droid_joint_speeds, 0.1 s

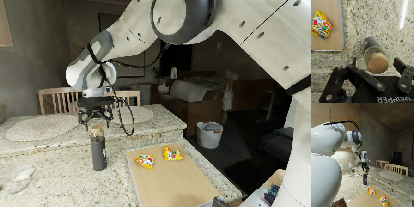R joints 27 47 -9 -78 8 124 31, 687 248 100, -3 -1 -100, 25 97 -2, 89. Camera -4 403 443, 78 -55 -30, -57 -82 2

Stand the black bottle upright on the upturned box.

[0.01, 0.09, 0.00, 0.00, -0.01, 0.08, 0.01, 0.00]
